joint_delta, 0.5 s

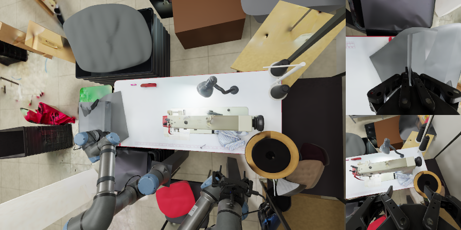R joints 60 -144 114 -85 -76 -27, 266 -191 415, 47 -1 -88, -2 -100 0, 87. L joints 130 -87 125 -134 -80 -148, 238 690 96, -2 19 -98, -13 97 20, 5. Camera 484 -134 1175, -3 29 -96, 14 -95 -29

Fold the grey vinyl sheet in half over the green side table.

R500500500500500500501 L479497529472510480496
